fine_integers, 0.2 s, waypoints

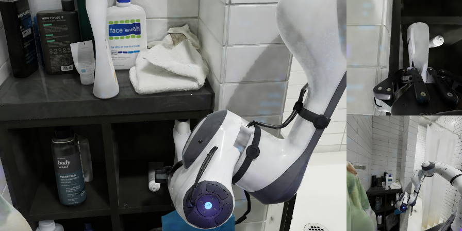R 602 241 95, 86 -21 -47, 23 97 -1, 15. Camera -39 474 599, 84 -28 -47, -31 -95 0
60218,24083,9524,2354,20527,-1537,1464

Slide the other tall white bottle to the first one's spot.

60218,24085,9523,2338,20520,-1549,3604
